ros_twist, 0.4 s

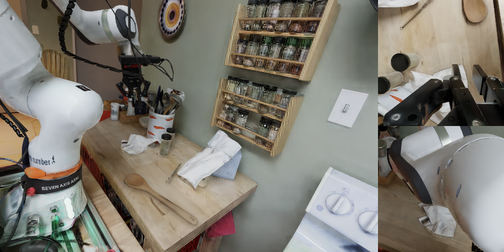R 299 127 271, 8 -28 -96, -97 19 -14, 23. Camera -82 -529 495, 69 63 -36, 71 -68 18

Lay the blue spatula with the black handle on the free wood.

twist: {linear: {x: 0.054, y: 0.098, z: 0.143}, angular: {x: 0.42, y: -0.31, z: -0.45}}
gripper: {position: 0.024}
